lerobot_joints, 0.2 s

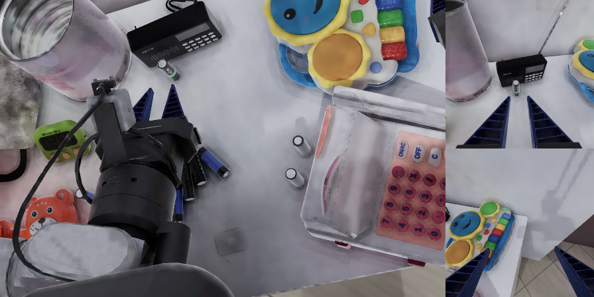R joints -17 -47 -29 -132 -60 91 -82, 436 -326 152, 78 20 -59, 25 -97 0, 103. L joints -71 50 -80 -138 2 97 -8, 431 68 71, 90 -11 -43, -12 -99 1, 29. Camera 93 -200 835, 30 24 -92, -16 -94 -30
{"right_j1.pos": -17.4, "right_j2.pos": -47.1, "right_j3.pos": -29.2, "right_j4.pos": -131.7, "right_j5.pos": -60.0, "right_j6.pos": 91.3, "right_j7.pos": -81.6, "right_grip.pos": 100, "left_j1.pos": -70.6, "left_j2.pos": 49.7, "left_j3.pos": -79.5, "left_j4.pos": -138.2, "left_j5.pos": 2.4, "left_j6.pos": 97.4, "left_j7.pos": -8.4, "left_grip.pos": 28}

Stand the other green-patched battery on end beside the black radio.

{"right_j1.pos": -17.4, "right_j2.pos": -47.1, "right_j3.pos": -29.2, "right_j4.pos": -131.7, "right_j5.pos": -60.0, "right_j6.pos": 91.3, "right_j7.pos": -81.6, "right_grip.pos": 100, "left_j1.pos": -70.7, "left_j2.pos": 50.2, "left_j3.pos": -79.1, "left_j4.pos": -138.5, "left_j5.pos": 2.8, "left_j6.pos": 97.3, "left_j7.pos": -8.2, "left_grip.pos": 29}
